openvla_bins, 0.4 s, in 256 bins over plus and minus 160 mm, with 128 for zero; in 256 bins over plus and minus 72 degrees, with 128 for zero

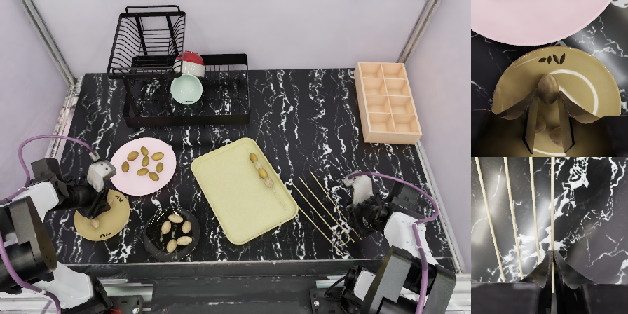R 313 176 977, -33 -3 94, 86 -42 29, 2. L -369 132 1014, 45 1 90, 74 56 -38, 22. Camera 956, -1 -53 -85

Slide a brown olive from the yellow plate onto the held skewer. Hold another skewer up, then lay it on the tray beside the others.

91 84 122 130 121 111 0 137 88 116 145 122 143 59
